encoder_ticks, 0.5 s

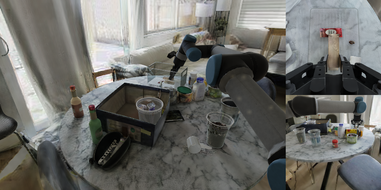R joints -213 -14 18 -107 -72 -53, 915 -340 59, 34 14 -93, 38 -93 0, 22. Camera 107 520 520, 71 -53 -46, -61 -79 -3
-373,1891,2250,832,1225,1445,22

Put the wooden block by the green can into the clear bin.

-372,1897,2246,833,1225,1446,4
